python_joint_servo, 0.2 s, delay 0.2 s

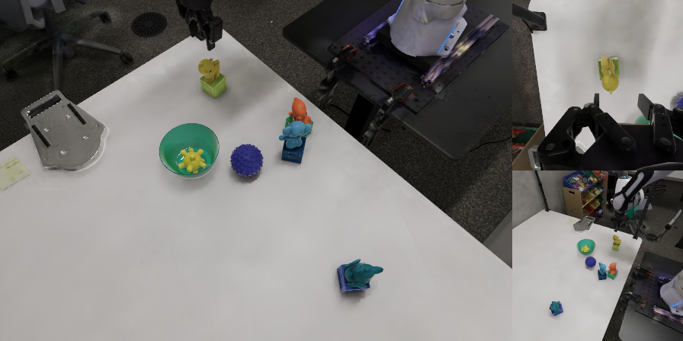R joints -51 24 12 -125 -12 150 -30, 446 -349 208, 1 -3 -100, -2 100 -3, 61. Camera 805 234 826, -30 -33 -90, -73 69 -1
arm.servo_j([-0.885, 0.414, 0.215, -2.188, -0.202, 2.612, -0.527])
arm.gripper.move(0.061)

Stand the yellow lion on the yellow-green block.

arm.servo_j([-0.883, 0.419, 0.213, -2.185, -0.204, 2.613, -0.525])
